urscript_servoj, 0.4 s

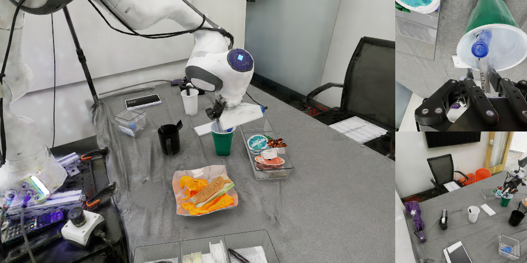R joints -29 32 14 -107 39 132 -129, 638 -70 142, 17 54 -82, -98 16 -10, 30. Camera 242 -737 606, 33 76 -56, 90 -44 -6
servoj([-0.5084, 0.5647, 0.2446, -1.8632, 0.6749, 2.2963, -2.2586])
rq_move(164)

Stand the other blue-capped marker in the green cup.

servoj([-0.5198, 0.5145, 0.2349, -1.8671, 0.6636, 2.2436, -2.2396])
rq_move(165)
